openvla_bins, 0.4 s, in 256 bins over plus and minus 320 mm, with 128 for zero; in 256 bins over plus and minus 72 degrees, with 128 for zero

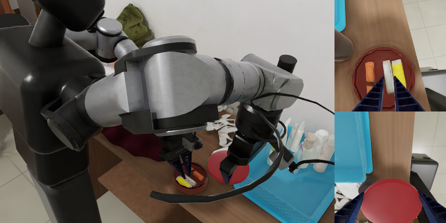R 183 152 798, -1 77 63, -68 46 -57, 95. L 61 197 963, 35 92 16, -80 38 -47, 19. Camera 790, 0 -77 -64

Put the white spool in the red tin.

128 128 128 128 128 128 197 127 116 120 128 128 128 69
